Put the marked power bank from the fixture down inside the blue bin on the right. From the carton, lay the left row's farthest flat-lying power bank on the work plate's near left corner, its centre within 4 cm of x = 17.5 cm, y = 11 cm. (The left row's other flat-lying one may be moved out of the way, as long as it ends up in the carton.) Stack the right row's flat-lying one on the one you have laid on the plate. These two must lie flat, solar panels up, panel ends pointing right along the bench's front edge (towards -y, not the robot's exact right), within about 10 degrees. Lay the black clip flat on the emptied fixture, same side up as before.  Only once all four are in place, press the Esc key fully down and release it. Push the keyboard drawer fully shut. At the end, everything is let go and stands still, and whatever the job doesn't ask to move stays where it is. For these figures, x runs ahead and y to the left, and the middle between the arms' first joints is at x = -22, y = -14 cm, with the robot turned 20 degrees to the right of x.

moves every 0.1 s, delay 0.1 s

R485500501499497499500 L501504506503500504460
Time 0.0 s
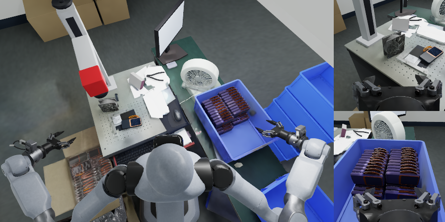C562 R640748361458556571587503549090e623723233 L354752346537560570590496456090e384722220

R470500502499494498500 L501509512506500508460
R462501502499492498500e500482492 L504511514507500509465
R475502500499495499500e501477492 L504507509504500506484e505502495
R474502500498495498500 L504507509505500506494e505502495
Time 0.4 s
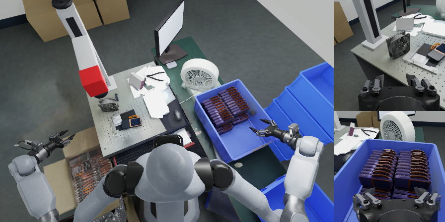C562 R630748362454557568583502555090e623720232 L354755350531558575590509456048e386725219

R467500501499493497500 L503510512506500509500
R461500502499492498500 L505512514506500509500
R475500501499495498500e503481498 L505507510505501506500
R474501501499495498500e504477498 L504508509505501506500
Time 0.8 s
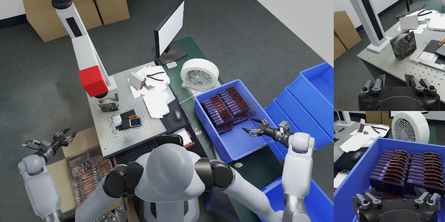C562 R617748363450560563578501562090e624715231 L354758356524555580587524457045e389727217

R467502500498493498500 L502509512506500508500
R460500502499491498500 L505511515507500509500
R474499502500495499500 L504507510505500506500
R474500501499495499500e504487503 L505508509504500505500
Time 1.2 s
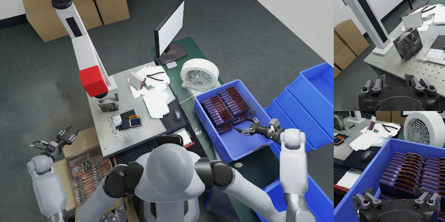C562 R606748363447562557573500568090e625710232 L354761360517551584584537460045e391731217

R467501501499494498500e506484505 L502509513506500508500
R460501501499492497500 L505511514507500509500
R473500500499494499500 L504508509505500506500
R473500502499494499500 L505508509505500506500
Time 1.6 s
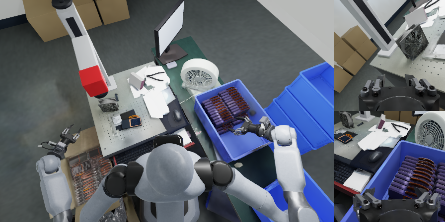C562 R593749363444564552567499574090e627706234 L355764365511546588579549464045e393734217

R468502503499493498500 L502508513506500508500
R460502502499492498500e510489516 L506511514506501508500
R474502500499495499500e507489510 L503507510505500506500
R474503500498494498500 L503509509505500505500
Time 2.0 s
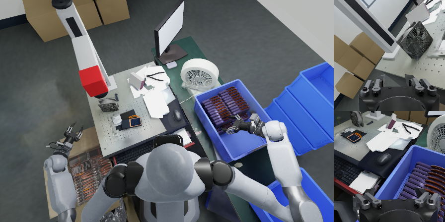C562 R581749364441566547561498579090e630704239 L355767370507540592573561468045e394738218

R469504504499493498500 L502509513506500508500
R461504504499492498500 L503512514506499509500
R474504501499495499500 L502508509505500505500
R473504501499494499500 L503508509505500505500
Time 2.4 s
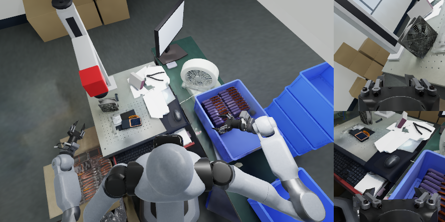C562 R569751365439568540554498584090e634702247 L356770375502533595565571474045e396742220

R469506504499492499500e511490528 L499508512506499509500
R462507503499490499500e512489535 L504510514507500509500
R476506502499494499500 L502507510504500505500
R475506502499493499500 L502507510504500505500
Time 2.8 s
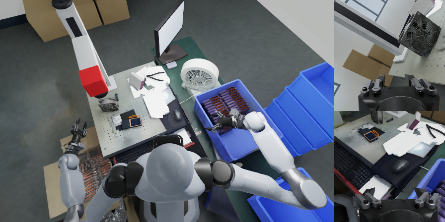C562 R557753367437570533545498589090e637700258 L356772379499525597556580480045e397746223

R469508505499491499500 L500504513507500508500
R464510505499489499500 L502508514507500508500
R478507504499493500500 L501507509504499505500
R479508505499493500500 L501505510504499505500
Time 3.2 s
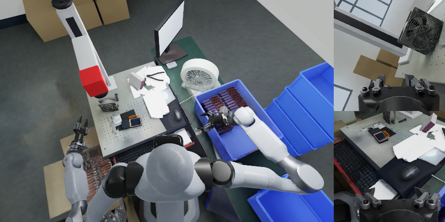C562 R545756368434571525533498594090e640699272 L357774384496516599547588487045e398751227

R473511507499491500500 L500503513506500509500
R466512507499489499500 L502505515507500509500
R479509505500494499500 L501505509505499505500
R480510506500494499500 L501504510503500505500
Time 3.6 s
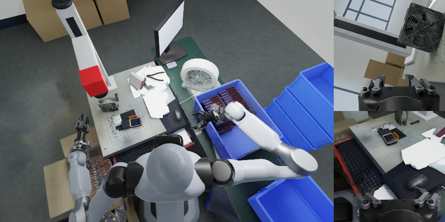C562 R533760370432571516521499598090e640698287 L357774389494508600536593495045e398755231

R473513507499491499500 L500502513502501509500
R467514509499489499500 L501501515503502510500
R480510507500494500500 L501500510502501506500
R480510507500494500500 L500501510499501507500
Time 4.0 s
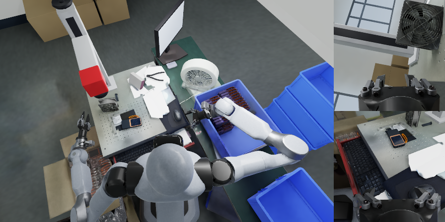C562 R522764372431572507509499600090e637699303 L358775394495503600525597498045e397758236

R474513508499491499500 L500499514497502510500
R467514508499489499500 L500497516497503511500
R480510506499494499500e487494531 L500499510498502507500
R480509506499494499500e485492530 L500499510498502507500
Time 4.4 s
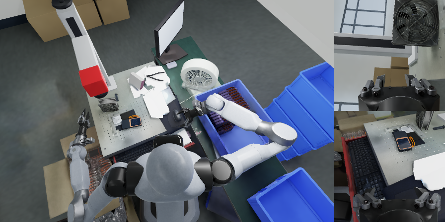C562 R511768375431573498497500600090e631699318 L358774399497506600512599494045e393756240

R473510508500492499500 L500499513497503510500
R467512508500490499500 L500495516497503512500
R480509506500493500500 L499498510498501508500
R479509506499496500500 L500497510498502507500
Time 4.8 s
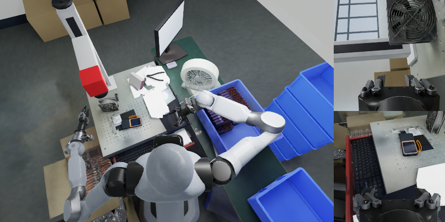C562 R499772377433573489485500599090e621698333 L358773404500510599497599490045e388753244

R472511507499497499500 L500497513496503510500
R465511505499496499500 L500493516496503512500
R478507505 L500496511498502507500
R478507506e482496517 L500496510498502507500
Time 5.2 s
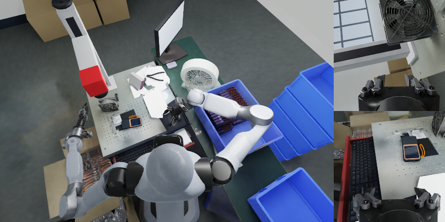C562 R489776378434574486480501598090e613699342 L358771409502515599485598486045e384750247

R471508507e477497521 L499495513497502510500
R466509505 L499490516497503512500
R478507504 L500494510498502508500
R477507503 L499495510498502507500
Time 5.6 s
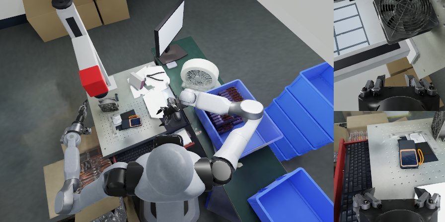C562 R478779380434574486480501598090e604700350 L358769414503519598472594483045e379746252

R470507506 L500495513497502510500
R464507504e469497520 L499489516497503512500
R477505504e479492513 L501494511498502507500
R479506504 L500495510497502507500
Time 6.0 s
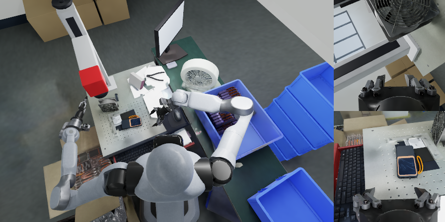C562 R466782381434574485480502598090e594701356 L358766419503523597459589481045e375742256

R471507506500501499500 L499495513496502510500
R464508503 L499488516497503512500
R476504503 L500494510498502508500
R477505504500502500500e478495509 L499495510498502508500
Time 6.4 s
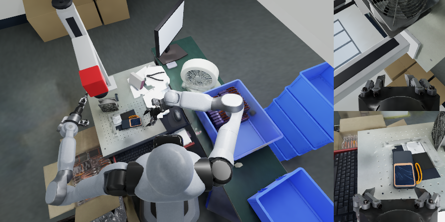C562 R454784382435574486480502598090e584701361 L358763424503528596447582478045e372737261

R470506505e470494511 L499495513497503510500
R467507503 L498490515497503510500
R478505505 L499494510498501507500
R482505504 L499496508498501506500
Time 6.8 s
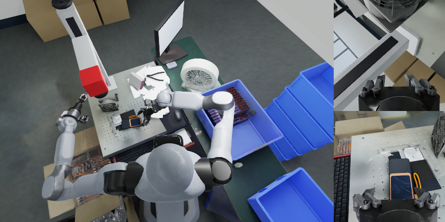C562 R443786382435574486481502598090e573701364 L357761429502532595437574477045e369733266

R481504504 L500497508498502507500
R481503502e481498504 L499494508499502506500
R486503503e484496503 L499497506498501504500
R490503504 L499498505498500504500
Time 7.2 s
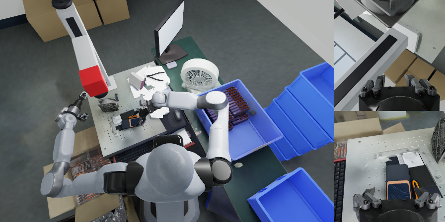C562 R436788383434574486482502598090e566702366 L358759432502534594430568477045e368731269

R492502503 L499497504499500503500
R493501502 L500498503500501502500
R493501501 L500498503500501502500
R493501501 L499499503499501502500
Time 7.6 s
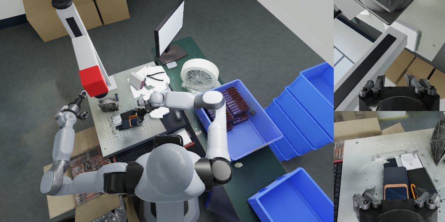C562 R433789384435574487482501598090e563702366 L357758433501535594428565476045e367730271

R494501501 L499498503499500502500
R494501501 L498498502499500503500
R495501500 L500499501
R497500500
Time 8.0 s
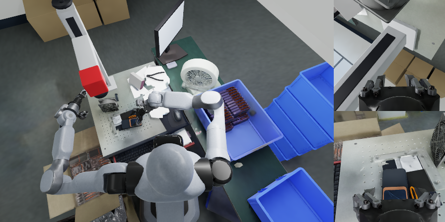C562 R431789384435574487482501598090e560702366 L357758434501536593426563476045e367730272

hold
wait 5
R490504498
R482508497499499500500
R482507496
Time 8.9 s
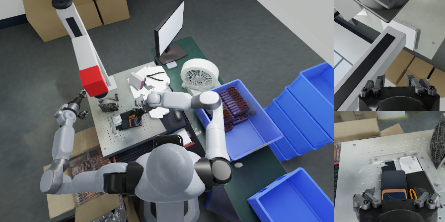C562 R428790383435574486482502598090e558703366 L357758434501537593425562476045e367729272

R490509500
R494511501
R496512499
R497509500
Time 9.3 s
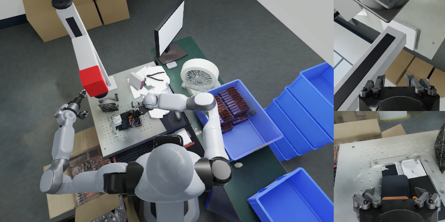C562 R423794382434574485481503598090e553706366 L357758434501537593425562476045e367729272

R499506501
R499505501
R500506501
R499507499
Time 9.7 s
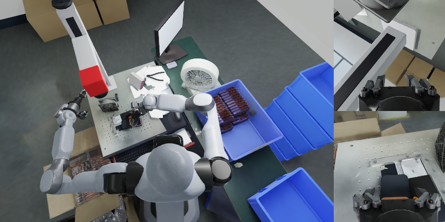C562 R422796382434574485481503598090e552708366 L357758434501537593425562476045e367729272

R499506500
R499505500
R500505501
R500504500501500500460
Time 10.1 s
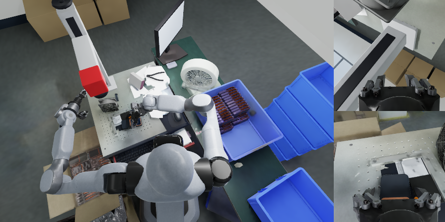C562 R421798382434574485481503598090e551709366 L357758434501537593425562476045e367729272

R500502500501500500460
R501501499500499500460
R501501499500499500460
R501501500500500500460
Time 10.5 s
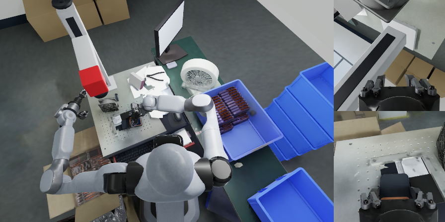C562 R421798382434574486481503598069e551709366 L357758434501537593425562476045e367729272

R500501500500500500460
Re498496500
hold
hold
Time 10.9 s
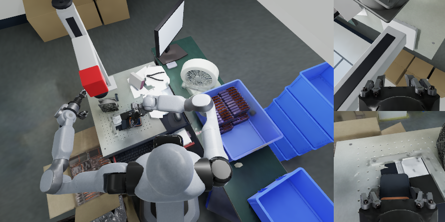C562 R421798382434574486481503598069e550708366 L357758434501537593425562476045e367729272

hold
hold
R501492500 L506503508499499504500
R501484500 L512505515498499508500
R499470500 L520504518498500509500
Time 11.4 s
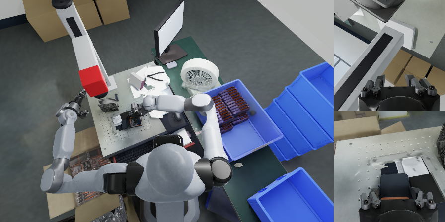C562 R422798382435575486481503598069e551707366 L358759436498538592423558474045e367730274

R498460501 L518505518498499510500
R505458500501499501490 L517504517499499508500
R514462498501499500490 L516504515499500506500
R515468497501500499490 L513503512498500506500
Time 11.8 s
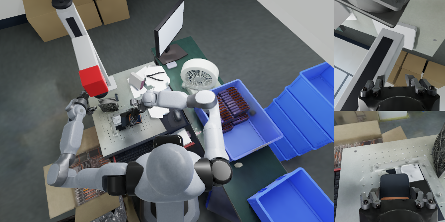C562 R424785382436575486481502598069e554700367 L363761443491541591416546471045e370735281

R521477496501500498490 L512504511498499505500
R528484495501499498490 L512505511499499505500
R535487496501499497490 L513506510499500506500
R522491496 L509504507499500504500
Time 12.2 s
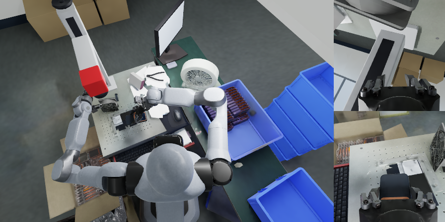C562 R435778382439578487481502598069e563692366 L367763447486542590413537469045e372738287

R521491495500500498490 L509505506498499502500
R529491495501500497490e518474493 L509507507497498502500
R535488497501500497490e521468490 L512508508497498503500
R522491497 L508505506
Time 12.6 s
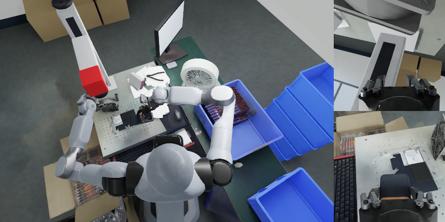C562 R446776381443581488482502598069e571685364 L370765450481544588412531465045e374740291

R522492496501499498490 L509506506498499500500
R529490495501499497490 L508508506496497501500
R535488497501500497490e520472486 L511509507496496501500
R522492497e509474489 L508506505498498500500
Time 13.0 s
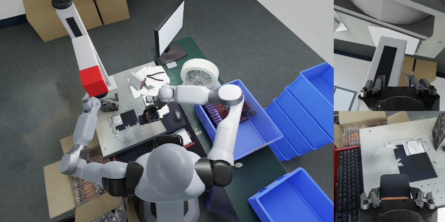C562 R460773380447584488482502598069e579677360 L373768452476548584412527460045e377743296

R523492496501499498490 L507507504497498500500
R530491495501499497490 L506509505496496500500
R535489496501500496490 L512510507496496499500
R521492496e508479488 L508508504497497499500
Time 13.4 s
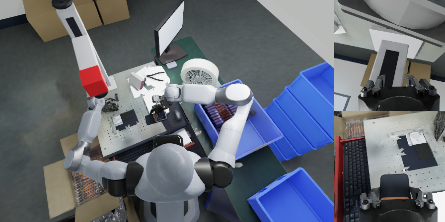C562 R470771379450586489481502598069e584670356 L375771454473552581414525455045e380745301

R521492496501499498490e507478486 L508508504497497500500
R529491495502499497490 L508511504495496500500
R535489496502500497490 L512512505495496499500e510501517
R522492496 L507507503497497499500e504498511
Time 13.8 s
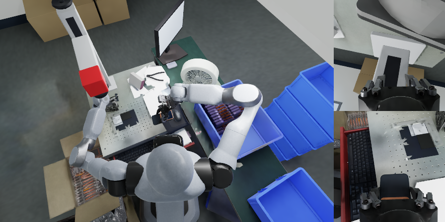C562 R481768378454589490481501598069e589662350 L378775455468556576417522449045e384747306

R522492496500500498490e508483485 L507508503497497500500
R529492494500500497490e510480481 L508511504496496500500
R534490496501500497490 L512513505495496499500
R522493496 L507508503497497499500
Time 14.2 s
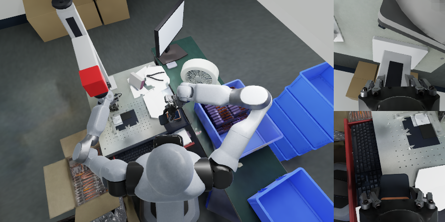C562 R493766376459591491481501598069e594657344 L381778456464560571420519444045e387748312

R521492495501500499490 L508508503497497499500
R528491493 L508511503496495500500
R534490494501500498490e518487475 L513513505495496499500e512498517
R521493496e507487483 L508509503497497499500e505495511
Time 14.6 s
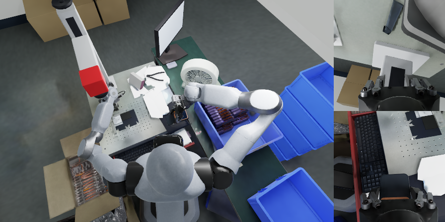C562 R504764375461592492481501598069e601654337 L383782457460564566423516438045e392749317

R521492496501500499490 L505507502497497500500
R529492493500500498490 L508511502495496500500
R534491493501501498490 L512512503495496499500
R520493496 L508509502497498499500
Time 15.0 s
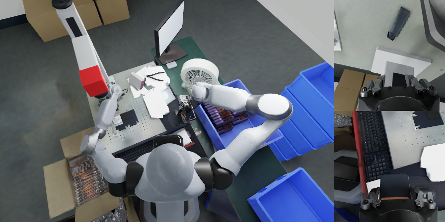C562 R516762373465593492482501598069e607651329 L386785458457568560427512433045e395748322

R520493495500500500490 L506508499496498499500
R528492493500499498490 L506509497495498499500
R533491494 L510509499495499498500
R520493495501500500490 L506508499496499498500e502494507
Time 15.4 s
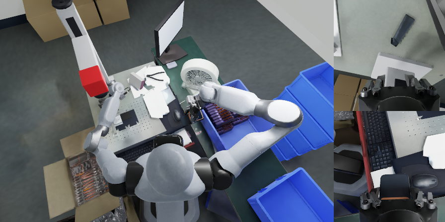C562 R528760371468594493482501598069e613651321 L388788457456571554429509431045e399748326

R521493495501501499490 L506507497496499498500e500493506
R528492493501500498490e512499476 L503506494495499499500
R533491494501500498490 L504507494494500498500
R520494495 L506506497496500498500
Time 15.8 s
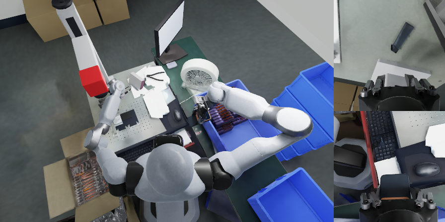C562 R539757369471595494483501598069e618652312 L390791456457576549429506429045e399746328

R520494495501500499490 L505505496496500498500
R528492493 L506507493494501497500e497491505
R532491494501500499490 L506506493494500496500e495488506
R520494497 L501503495496500499500
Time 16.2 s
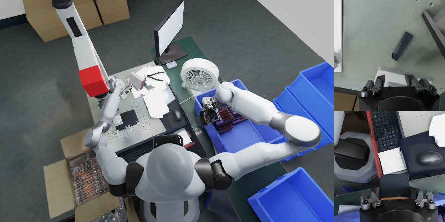C562 R551755367473596494482501598069e623654304 L393794453461581543429503430045e400744330

R520493497501501499490 L502504495496500499500
R529492495501500498490 L504507492494500498500
R532491495501500498490 L506507492494500497500e496489505
R520493498e500495483 L505504495496500497500e493487504
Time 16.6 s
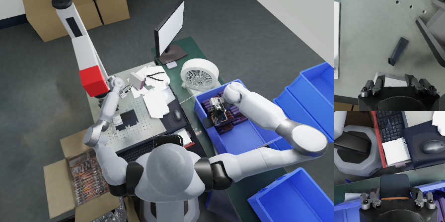C562 R562753365477597495483501599069e627656296 L394796450463585537429500430045e399742331

R521495497502500499490e498492482 L497500498
R530496494501500498490
R533497492501501498490
R521497496e495490485 Le493490501
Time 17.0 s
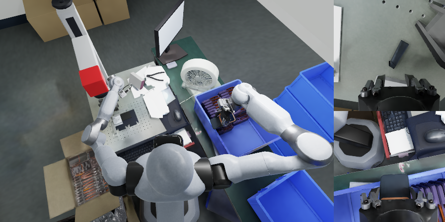C562 R574752363480598496483501599069e628656288 L394796450464586535429499430045e398738332

R519503494e493487486 Le491487501
R527509490500500501490 L498499500
R528513489
R521518489499502508490e502503485 L502502500
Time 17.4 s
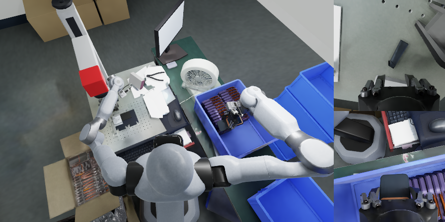C562 R584755360480598496484501599069e628655281 L394796449464586535429499430045e396736332

R516523487499502515490e502505488 L502501500e493489501
R515520489498502512490 Le492487501
R509522491498502511490 L496498500
R505527490499502513490
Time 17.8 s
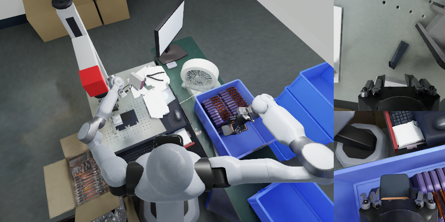C562 R591764355465594494485501599069e630658277 L394796449464586535429499430045e395734333

R505527490499502512490e505509504
R504526490499502512490e504509507
R504527489498502511490 Le494489501
R504527489498502510490 Le494489501
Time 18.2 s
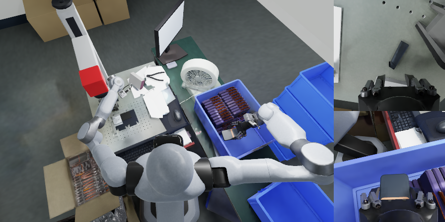C562 R594775350450586493487501599069e632663278 L395796449464587535429499430045e394733333

R501514496500501507490 L498499500
R501511497500501506490
R500512498500500506490
R500513496499501506490
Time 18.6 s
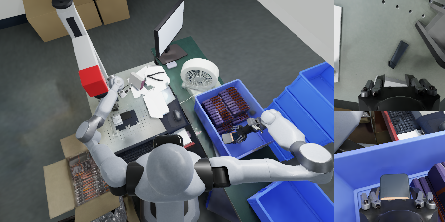C562 R595782347442581492488501599069e635669280 L394796449464586535429499430045e393731333

R500509497500501505490 Le496491501
R500507498500500504490 Le495490501
R499506499500500503490 L498499500
R499504500
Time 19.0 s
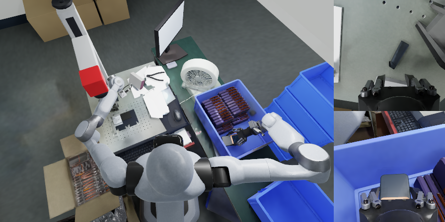C562 R596786346437578491488502599069e636673281 L394796449464586535429499430045e392729333

R499503500501500503490
R499504500500500503490
R499505500500501503490
R498502501
